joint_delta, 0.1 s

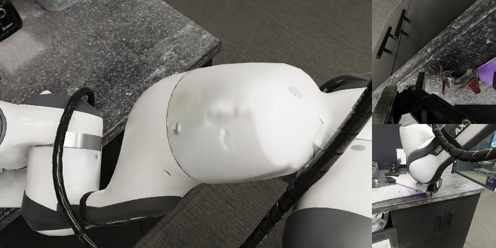R joints 16 59 5 -70 -37 138 87, 779 224 15, 32 -23 -92, 67 74 5, 88. Camera 296 317 777, 38 -37 -85, -69 -73 0

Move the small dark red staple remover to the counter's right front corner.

R499499502499502498498496
